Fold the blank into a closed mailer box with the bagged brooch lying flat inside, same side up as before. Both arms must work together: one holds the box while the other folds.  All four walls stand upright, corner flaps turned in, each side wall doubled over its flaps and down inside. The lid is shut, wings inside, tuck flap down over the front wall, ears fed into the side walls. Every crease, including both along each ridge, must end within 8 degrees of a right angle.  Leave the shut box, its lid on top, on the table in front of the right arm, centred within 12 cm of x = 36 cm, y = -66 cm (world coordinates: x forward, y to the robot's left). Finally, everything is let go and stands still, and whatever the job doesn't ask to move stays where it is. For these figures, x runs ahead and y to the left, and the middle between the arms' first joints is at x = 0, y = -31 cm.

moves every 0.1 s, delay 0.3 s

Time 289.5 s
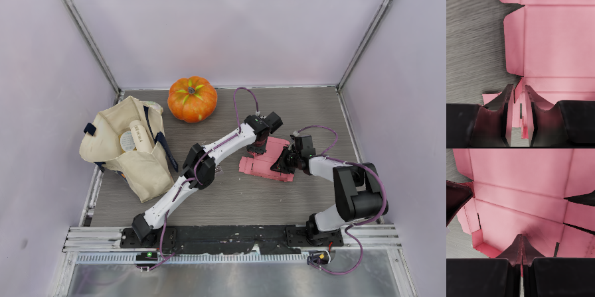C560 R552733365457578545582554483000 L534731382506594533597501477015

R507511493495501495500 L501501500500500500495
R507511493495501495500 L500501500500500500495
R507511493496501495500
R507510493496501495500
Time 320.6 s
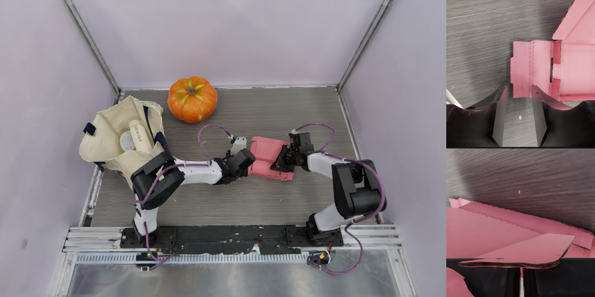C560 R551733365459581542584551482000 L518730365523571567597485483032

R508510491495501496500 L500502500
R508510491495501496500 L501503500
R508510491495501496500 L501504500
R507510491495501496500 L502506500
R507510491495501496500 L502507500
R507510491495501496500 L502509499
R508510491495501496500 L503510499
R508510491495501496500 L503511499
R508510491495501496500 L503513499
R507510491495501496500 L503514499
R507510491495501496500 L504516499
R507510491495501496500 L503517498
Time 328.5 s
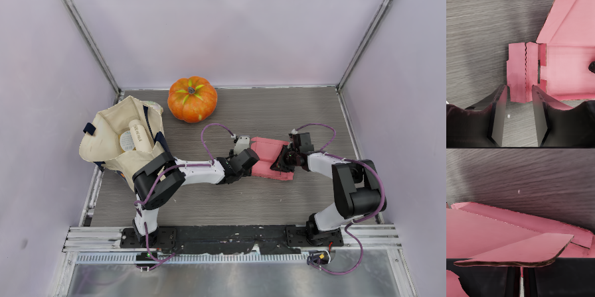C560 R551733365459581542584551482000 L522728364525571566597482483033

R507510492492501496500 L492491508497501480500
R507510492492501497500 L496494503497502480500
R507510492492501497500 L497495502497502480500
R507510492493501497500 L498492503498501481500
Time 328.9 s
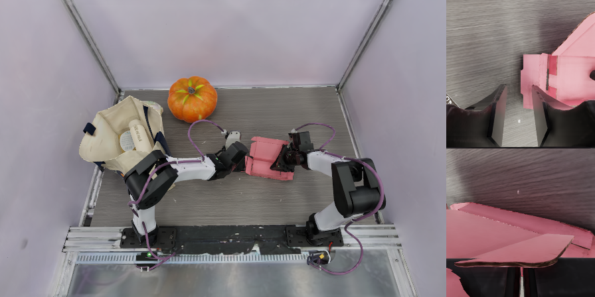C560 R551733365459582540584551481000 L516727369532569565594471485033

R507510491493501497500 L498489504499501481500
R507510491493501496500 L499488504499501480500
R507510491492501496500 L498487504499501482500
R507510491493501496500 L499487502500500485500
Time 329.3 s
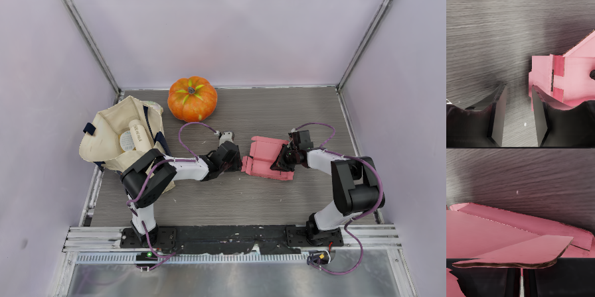C560 R551733365459583538584551480000 L515730369541567562590459486033

R507510492493501496500 L501486501501500489500
R507509492494501497500 L501487499501500492500
R507509492494501497500 L499489498500500494500
R507509491494501496500 L498491497500500495500
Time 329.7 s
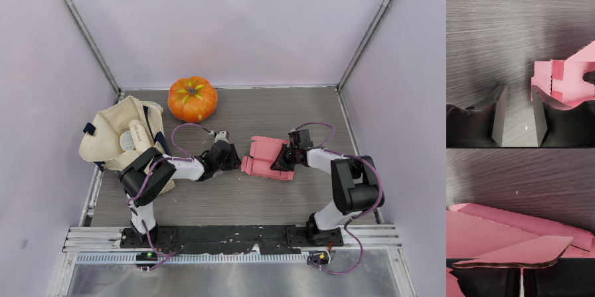C560 R551733365459584537584550479000 L514730371547563561585449487033

R507509491494501496500 L497491497499500495500
R507509491494500496500 L497492498500500496500
R507509492495501496500 L498492500500500497500
R507509492495501496500 L499496501
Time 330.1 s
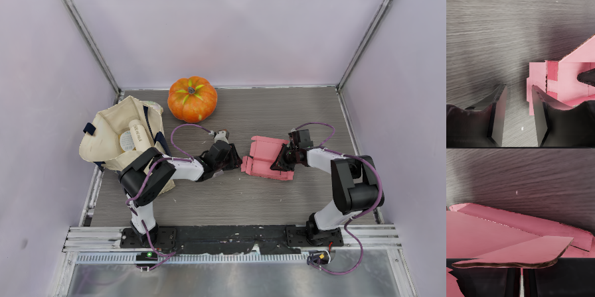C560 R551733365459584536584550479000 L515729371549562562584447486033

R507509492495501496500
R507509491494501496500 L499503499
R507509492495501496500 L499503499
R507509492495501496500 L499503500
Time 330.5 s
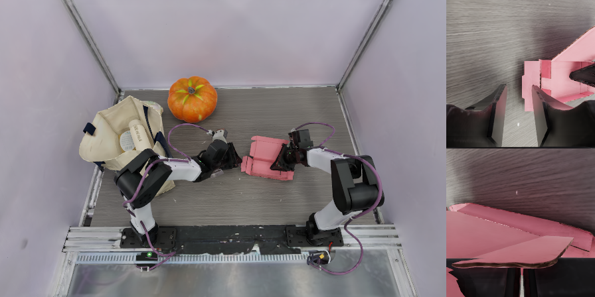C560 R551733365459584536584550479000 L514726371552559562581444486033

R507509492495501496500 L499502500
R507510492494501496500 L499502500
R507510491494501496500 L499502500
R507509492495501496500 L499502500
R507509492495501496500 L499502500
R507509492495501496500 L499502500
R507509492495501496500 L499502500
R507509492495501496500 L499502500
R507509492495501496500 L500502499
R507509492495501496500 L500502499
R507510491495501496500 L500502499
R507509492495501496500 L500502499
R507509492495501496500 L502508499500500500468
R507509492495501496500 L503514499500499500468
R507510491495501496500 L504516499500499500478
R507509492495501496500 L505516499
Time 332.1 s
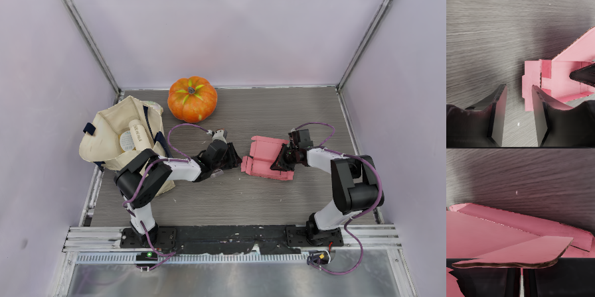C560 R551733365459584536584550479000 L514726371552559562581443486028

R507509492495501496500 L506512499
R507509492495501496500 L507508500
R507509492495501496500 L508505500
R507509492495501496500 L509504500
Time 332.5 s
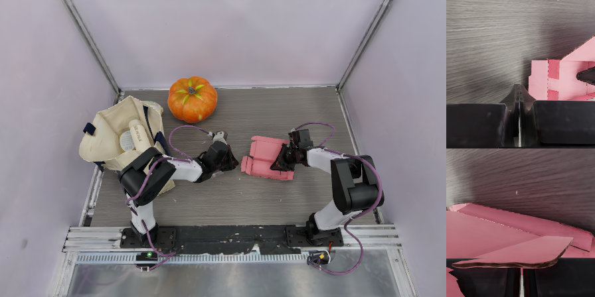C560 R551733365459584536584550479000 L514730371551561561582444487000

R507509492495501496500 L511503499
R507509492495501496500 L513501499
R507509492495501496500 L513498500
R507509491495501496500 L514495502
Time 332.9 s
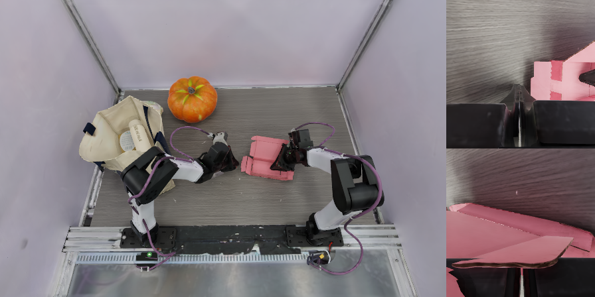C560 R551733365459584536584550479000 L515732371551561561582444488000

R507509492495501496500 L514492503
R507509491495501496500 L515490504
R507509492495501496500 L513491503
R507509492495501496500 L510494503
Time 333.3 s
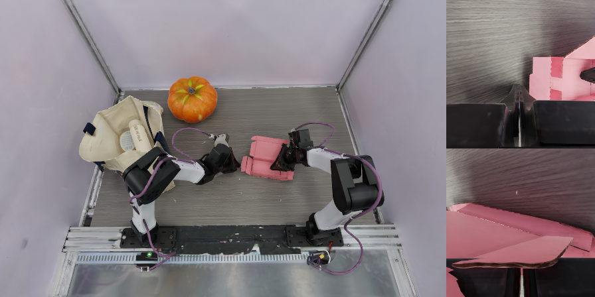C560 R551733365459584536584550479000 L516733369551561561582444488000

R507509491495501496500 L508496502
R507509492495501496500 L507497502
R507510492495501496500 L508496502
R507509492495501496500 L508496502
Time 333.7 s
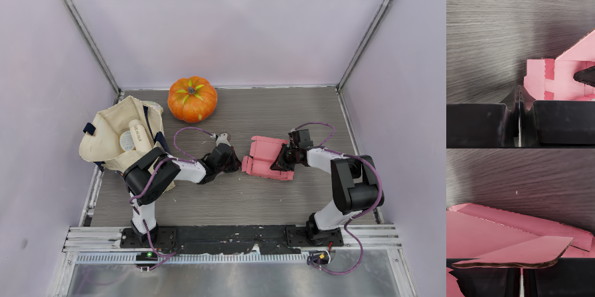C560 R551733365459584536584550479000 L518731370551560561582443488000

R507509492495501496500 L507497502
R507509492495501496500 L504499501
R507509492495501496500 L500503501
R507510491495501496500 L499503500
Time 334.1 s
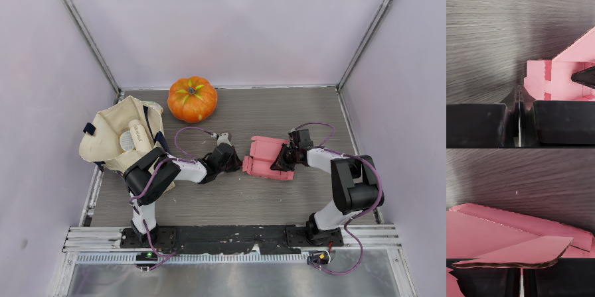C560 R551733365459584536584550479000 L519730370551559562581443487000

R507509492495501496500
R507509492495501496500
R507509491495501496500
R507509492495501496500
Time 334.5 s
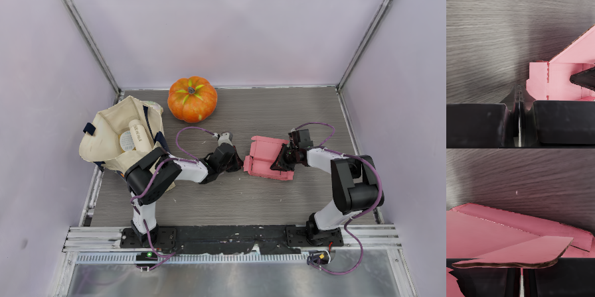C560 R551733365459584536584550479000 L520730370551560562582444487000

R507509492495501496500 L503497500
R507510491495501496500 L506494499
R507509492495501496500 L509491498500501501500
R507509492495501496500 L511490497
R507509492495501496500 L511490497500501504500
R507509492495501496500 L510490497501500506500
R507509492495501496500 L509491497501499508500
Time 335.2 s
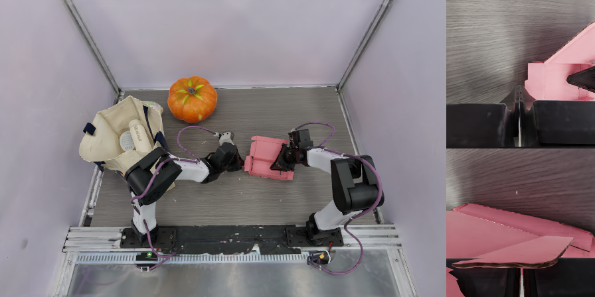C560 R551733365459584536584550479000 L522729370551560562582444487000

R507509491495501496500 L507493497501499508500
R507509491495501496500 L503497497501499508500
R507509492495501496500 L500501498500499510500
R507509492495501496500 L500502498501499512500
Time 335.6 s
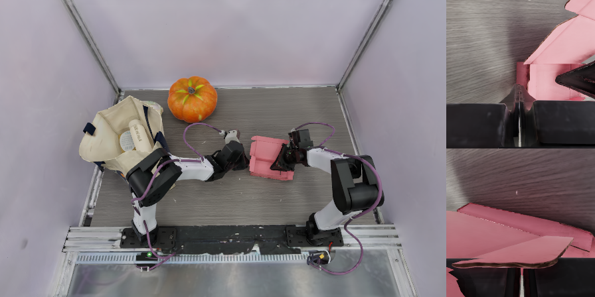C560 R551733365459584536584550479000 L527724370549561563584447486000

R507509492495501496500 L501502498501500512500
R507510491495501496500 L500503498501501511500
R507509492495501496500 L496505498501501509500
R507510491495501496500 L494507499500500508500
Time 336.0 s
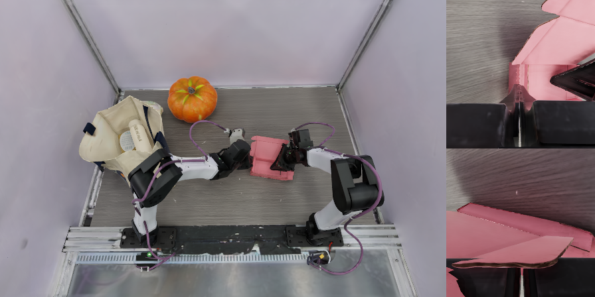C560 R551733365459584536584550479000 L529723370545563564587452486000

R507509491495501496500 L493507499500500506500
R507509492495501496500 L496505499500501504500
R507509492495501496500 L497503499501501503500
R507509492495501496500 L497502500501501503500
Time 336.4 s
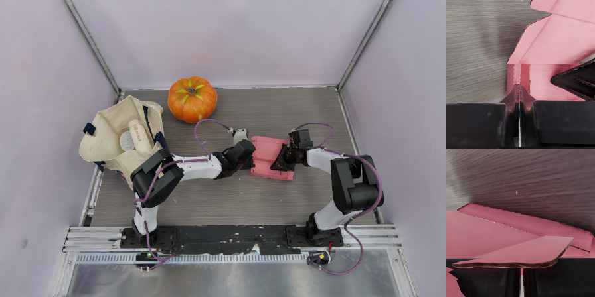C560 R551733365459584536584550479000 L529723369541565564589457486000

R507509492495501496500 L498502500
R507509492495501496500 L498502500
R507509491495501496500
R507509491495501496500
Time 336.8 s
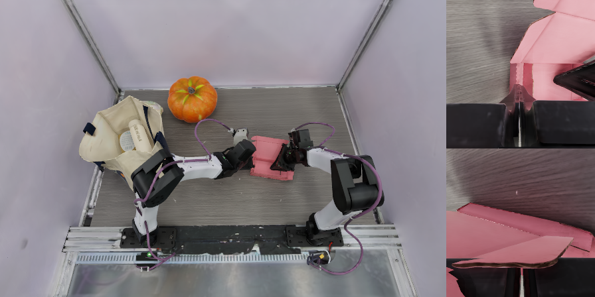C560 R551733365459584536584550479000 L529723369540566564590459486000

R507509492495501496500
R507509492495501496500
R507509492495501496500 L504500498501501506500
R507509492495501496500 L507499496502501513500
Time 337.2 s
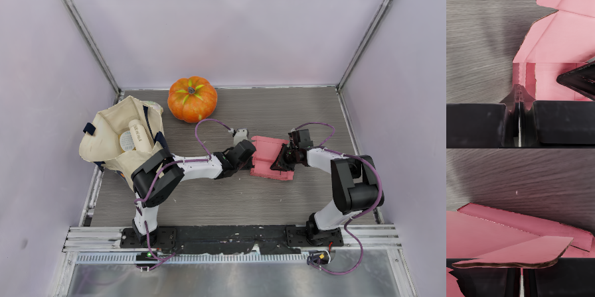C560 R551733365459584536584550479000 L528724369539566564591461485000

R507509492495501496500 L510500495503501519500
R507509492495501496500 L507502495504501523500
R507509491495501496500 L500508496504499525500
R507510491495501496500 L494513498503498526500
R507510492495501496500 L491515498503497524500
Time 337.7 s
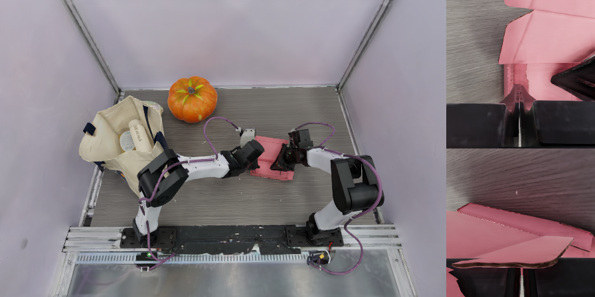C560 R551733365459584536584550479000 L533722368534568565594470482000

R507509492495501496500 L490514498502498522500
R507509492495501496500 L489513498501498516500
R507509492495501496500 L490511499501498511500
R507509491495501496500 L490511500501498506500
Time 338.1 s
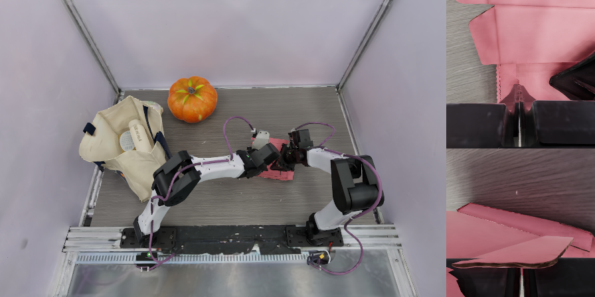C560 R551733365459584536584550479000 L537724368521571568598490481000

R507509492495501496500 L491510501501498504500
R507509491495501496500 L493508501500498503500
R507509492495501496500 L492509501
R507509491495501496500 L492511501
